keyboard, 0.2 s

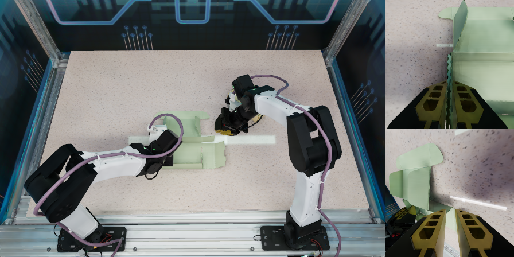R 100 904 518, -51 86 1, 86 51 -7, 15. L -110 922 443, -1 82 57, 100 1 0, 6. Camera 951, 0 86 50, 100 0 0

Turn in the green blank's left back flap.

R> a2 f6 x7 L> x2
